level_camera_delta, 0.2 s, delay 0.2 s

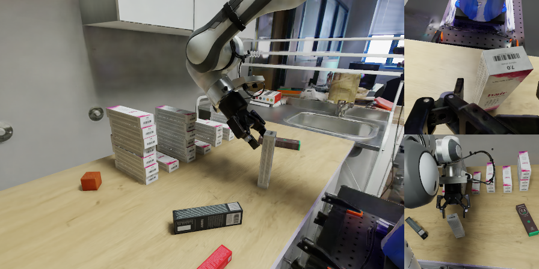R 179 236 561, 59 64 -49, -60 -6 -80, 88. Camera 365, 1 35 94, 100 -2 0

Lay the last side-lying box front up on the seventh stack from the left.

R511517491510469506501
